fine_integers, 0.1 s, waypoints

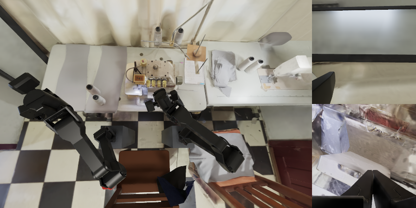R 234 -58 110, 65 29 -70, 41 -91 0, 0. L 187 443 351, 54 83 -11, 21 -1 98, 71. Camera -3 -11 812, 26 -5 -96, 0 -100 5
23432,-5779,10983,-26908,-5863,-11377,0,18676,44318,35064,8001,20070,19009,7091

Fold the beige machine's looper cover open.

24779,-5716,10830,-27462,-5553,-10708,0,18600,44392,35017,7943,20093,19042,7076
